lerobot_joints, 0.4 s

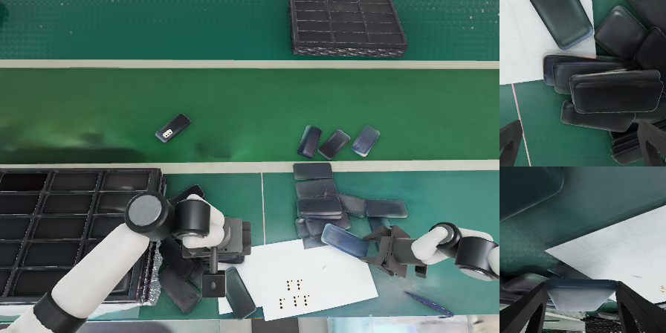R joints -79 49 -126 -93 -122 10 10, 296 -186 48, 21 49 -85, -91 41 1, 53. L joints -4 73 -7 -141 -23 -52 -92, 302 180 139, -3 0 -100, 1 100 0, 89. Camera 187 128 754, 45 -3 -89, -4 -100 2
{"right_j1.pos": -79.1, "right_j2.pos": 49.1, "right_j3.pos": -126.3, "right_j4.pos": -92.7, "right_j5.pos": -122.1, "right_j6.pos": 9.6, "right_j7.pos": 9.9, "right_grip.pos": 59, "left_j1.pos": -3.7, "left_j2.pos": 73.4, "left_j3.pos": -7.4, "left_j4.pos": -140.8, "left_j5.pos": -23.1, "left_j6.pos": -51.6, "left_j7.pos": -92.5, "left_grip.pos": 99}

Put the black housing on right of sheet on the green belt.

{"right_j1.pos": -79.3, "right_j2.pos": 49.8, "right_j3.pos": -122.0, "right_j4.pos": -95.1, "right_j5.pos": -116.9, "right_j6.pos": 4.1, "right_j7.pos": 6.8, "right_grip.pos": 47, "left_j1.pos": -3.7, "left_j2.pos": 73.4, "left_j3.pos": -7.4, "left_j4.pos": -140.8, "left_j5.pos": -23.1, "left_j6.pos": -51.6, "left_j7.pos": -92.5, "left_grip.pos": 99}
